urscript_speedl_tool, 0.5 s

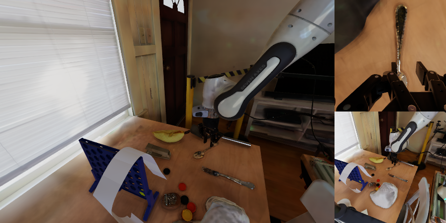R 190 474 525, 1 100 -2, 60 -2 -80, 37. Camera 532, -3 47 88, 100 5 0

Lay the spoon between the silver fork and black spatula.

speedl(in_tool([0.000, 0.001, 0.047, 0.01, 0.00, 0.01]), a=5)
rq_move(149)
